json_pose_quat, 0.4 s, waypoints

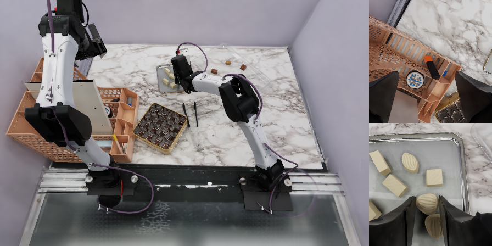R 525 38 29, 83 13 -54, 16 -99 1, 32. L 373 377 293, 55 33 -77, 52 -86 0, 86. Camera -189 15 839, 48 1 -88, 2 -100 0
{"right": {"position": [0.525, 0.038, 0.029], "rotation": [0.035, -0.874, -0.072, -0.479], "gripper": 0.032}, "left": {"position": [0.373, 0.377, 0.293], "rotation": [0.093, -0.906, -0.252, -0.329], "gripper": 0.086}}

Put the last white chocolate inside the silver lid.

{"right": {"position": [0.526, 0.038, 0.031], "rotation": [0.042, -0.871, -0.070, -0.485], "gripper": 0.045}, "left": {"position": [0.372, 0.377, 0.293], "rotation": [0.089, -0.906, -0.249, -0.330]}}
